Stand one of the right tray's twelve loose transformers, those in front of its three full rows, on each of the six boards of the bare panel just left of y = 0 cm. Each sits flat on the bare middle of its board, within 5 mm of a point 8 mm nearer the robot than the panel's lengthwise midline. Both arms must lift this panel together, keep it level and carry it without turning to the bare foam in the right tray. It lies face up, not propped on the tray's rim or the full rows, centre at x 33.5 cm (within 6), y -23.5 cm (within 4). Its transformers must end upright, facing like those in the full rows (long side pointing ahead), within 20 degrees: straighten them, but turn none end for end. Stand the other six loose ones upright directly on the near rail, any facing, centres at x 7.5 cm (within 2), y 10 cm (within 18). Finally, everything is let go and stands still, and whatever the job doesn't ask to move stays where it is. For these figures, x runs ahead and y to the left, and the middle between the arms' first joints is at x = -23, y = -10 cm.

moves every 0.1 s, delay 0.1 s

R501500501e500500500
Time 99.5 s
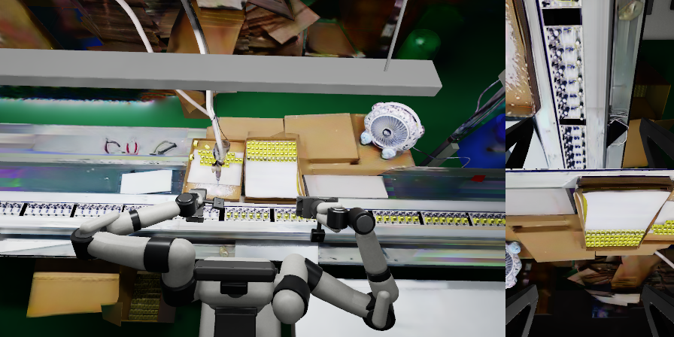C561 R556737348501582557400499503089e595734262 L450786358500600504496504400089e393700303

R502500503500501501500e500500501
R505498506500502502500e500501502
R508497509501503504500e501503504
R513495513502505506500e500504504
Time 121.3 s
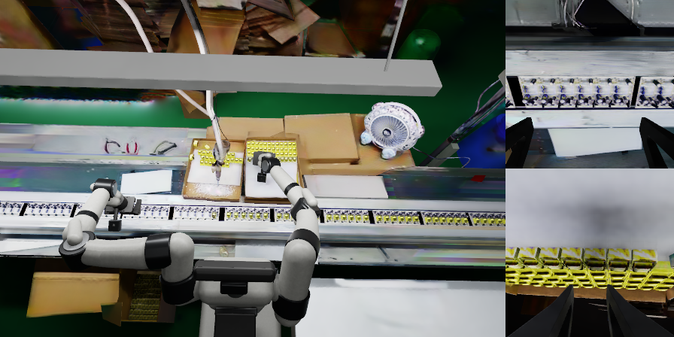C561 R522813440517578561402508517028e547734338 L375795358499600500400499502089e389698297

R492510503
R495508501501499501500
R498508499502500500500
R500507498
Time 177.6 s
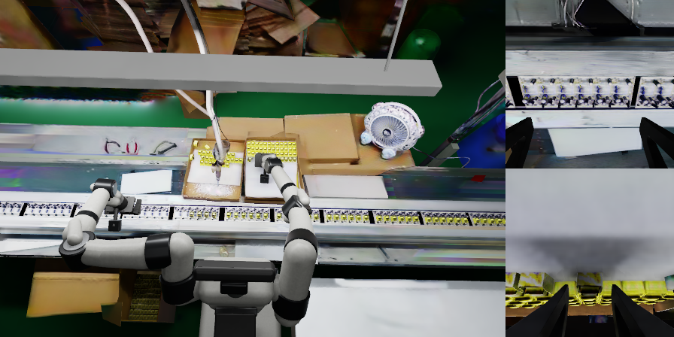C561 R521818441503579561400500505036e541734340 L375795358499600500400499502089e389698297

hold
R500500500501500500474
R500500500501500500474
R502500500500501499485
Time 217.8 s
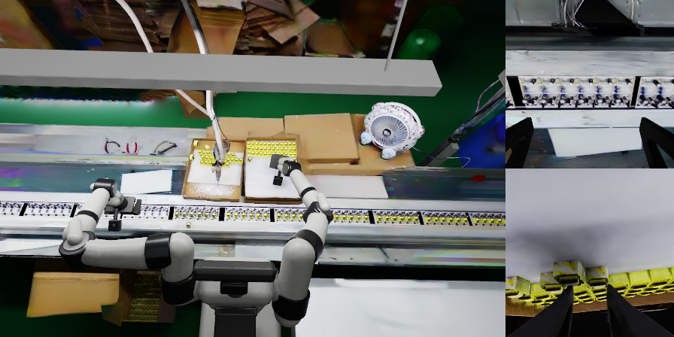C561 R539816436502580561401492515028e559734334 L375795358499600500400499502089e389698297

R503488498
R503489500
R504495499499498498500
R504500496498496497500
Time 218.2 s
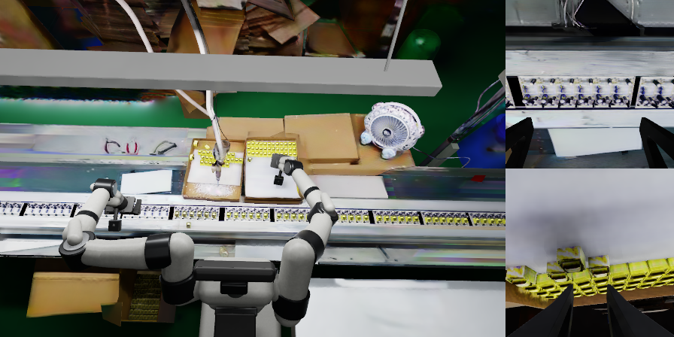C561 R540813435502580560401492515028e562732333 L375795358499600500400499502089e389698297

R505501496498492495500
R508501497499489494500
R507503498499493496500
R502504498499497498500
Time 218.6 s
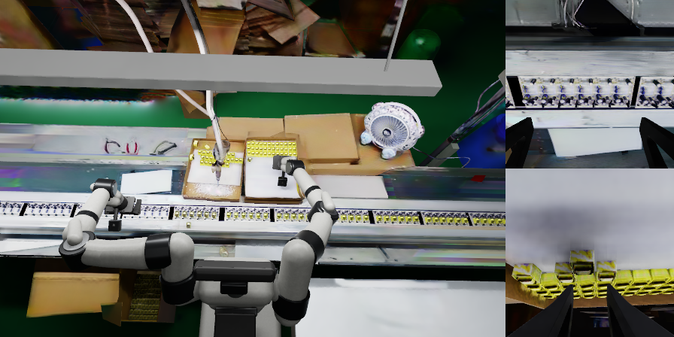C561 R542814434501581559400498505028e562730333 L375795358499600500400499502089e389698297

R500503498
R497502499
R498501499
R498501499
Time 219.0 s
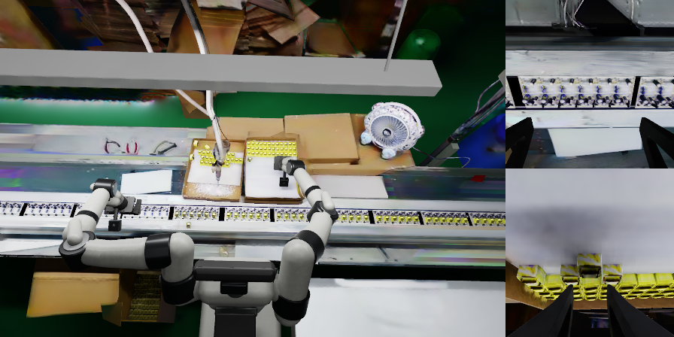C561 R543814434502581558400500503028e562730334 L375795358499600500400499502089e389698297

R498500499
hold
hold
hold
R500502501500498500509
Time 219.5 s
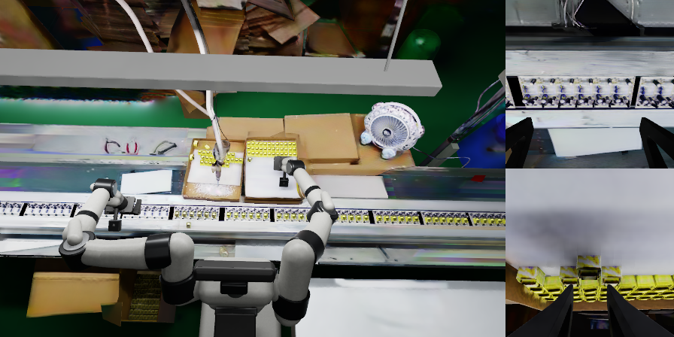C561 R543815434502581558400500503028e561730334 L375795358499600500400499502089e389698297

R501504502500498500509
R502506502501499500505
R501506502
R501506501
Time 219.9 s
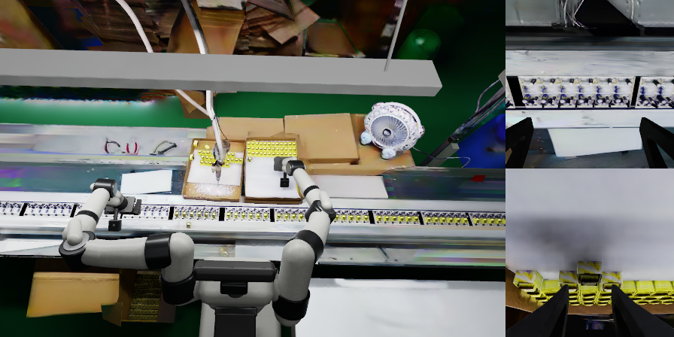C561 R543816434500581558400501500036e560731334 L375795358499600500400499502089e389698297

R501507501
R501503502
R500500502
R500498502
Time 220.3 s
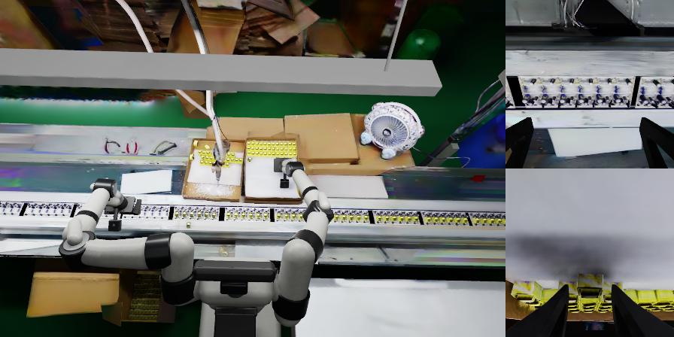C561 R543819434500582558400501500036e559732335 L375795358499600500400499502089e389698297

R501498502
R502499502
R502499502
hold
hold
